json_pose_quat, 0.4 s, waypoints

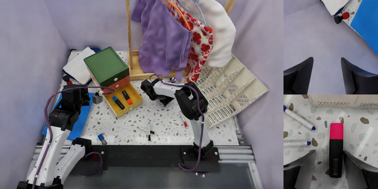R 344 -158 26, 42 -66 -62, -87 -49 -6, 55. L 249 353 261, 82 20 -54, -55 1 -83, 55. Camera -167 11 968, 49 0 -87, 0 -100 0
{"right": {"position": [0.344, -0.158, 0.026], "rotation": [0.196, 0.771, -0.463, 0.390], "gripper": 0.055}, "left": {"position": [0.249, 0.353, 0.261], "rotation": [0.399, -0.649, 0.590, -0.267], "gripper": 0.055}}

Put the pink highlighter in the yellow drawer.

{"right": {"position": [0.338, -0.176, 0.022], "rotation": [0.233, 0.771, -0.442, 0.395], "gripper": 0.056}, "left": {"rotation": [0.398, -0.649, 0.591, -0.267], "gripper": 0.056}}
